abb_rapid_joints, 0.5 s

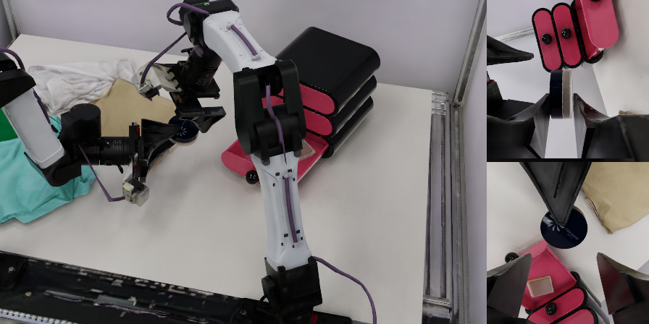R joints 34 114 111 -74 -21 -94, 341 -42 176, -5 41 -91, 77 60 23, 84. L joints -36 108 28 71 33 108, 317 -4 123, 35 -93 -13, 15 19 -97, 26. Camera -659 -363 1048, 70 15 -70, 21 -98 0
T_ROB_R: MoveAbsJ [33.7,114.2,110.9,-74.3,-20.7,-93.7], vmax, fine, tool0;
T_ROB_R: g_MoveTo 84.3;
T_ROB_L: MoveAbsJ [-35.7,108.3,28.3,71.0,33.3,107.5], vmax, fine, tool0;
T_ROB_L: g_MoveTo 25.8;

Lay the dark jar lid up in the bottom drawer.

T_ROB_R: MoveAbsJ [35.4,116.5,103.7,-64.1,-20.4,-91.4], vmax, fine, tool0;
T_ROB_L: g_MoveTo 10.4;
